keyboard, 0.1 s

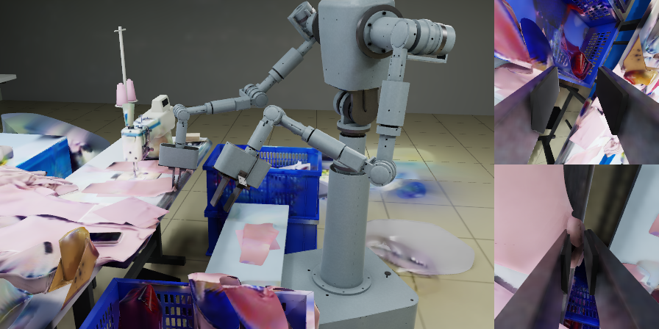R -300 751 1798, -15 99 -1, 99 15 5, 13. L -77 583 1256, -49 85 -20, -78 -53 -32, 39. Base. Head -30 52. Camera 1088, 0 34 94, 100 0 0

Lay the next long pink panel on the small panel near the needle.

R> z22
